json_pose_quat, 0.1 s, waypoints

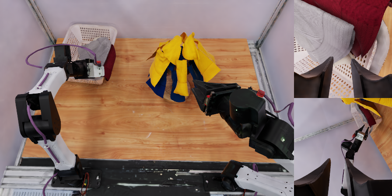R 208 -135 391, 89 34 -31, -35 6 -94, 25. L 473 306 121, 57 -44 -69, -79 -5 -62, 31. Camera -161 -6 962, 50 3 -87, 3 -100 -2
{"right": {"position": [0.208, -0.135, 0.391], "rotation": [0.512, -0.623, 0.516, -0.288], "gripper": 0.025}, "left": {"position": [0.473, 0.306, 0.121], "rotation": [0.073, -0.615, 0.685, -0.384], "gripper": 0.031}}

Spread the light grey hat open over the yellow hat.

{"right": {"position": [0.208, -0.136, 0.391], "rotation": [0.512, -0.621, 0.520, -0.286], "gripper": 0.026}, "left": {"position": [0.473, 0.300, 0.117], "rotation": [0.027, -0.580, 0.724, -0.373], "gripper": 0.030}}
